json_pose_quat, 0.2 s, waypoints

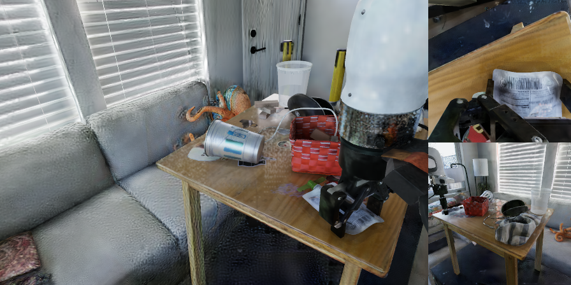R 264 235 8, -1 -7 -100, 23 97 -7, 75. Camera 143 596 346, 71 -52 -48, -62 -78 -7
{"arm": {"position": [0.264, 0.235, 0.008], "rotation": [0.000, -0.118, -0.992, 0.037], "gripper": 0.075}}

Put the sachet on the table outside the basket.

{"arm": {"position": [0.265, 0.238, 0.009], "rotation": [0.004, -0.116, -0.993, 0.036], "gripper": 0.036}}
